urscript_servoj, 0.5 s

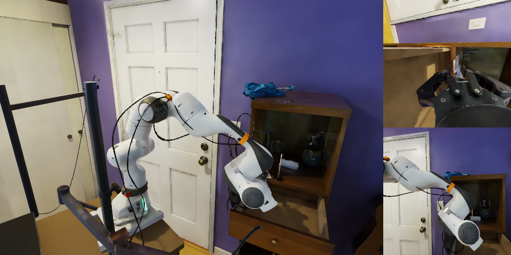R joints -75 26 5 -109 67 101 -42, 412 -464 -366, 82 43 -36, 33 16 93, 37. Camera -383 -922 184, 61 73 -31, 77 -64 0
servoj([-1.3114, 0.4457, 0.0921, -1.8946, 1.1718, 1.7665, -0.7382])
rq_move(148)

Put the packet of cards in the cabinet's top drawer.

servoj([-1.2960, 0.4521, 0.1206, -1.8989, 1.1895, 1.8081, -0.7370])
rq_move(147)
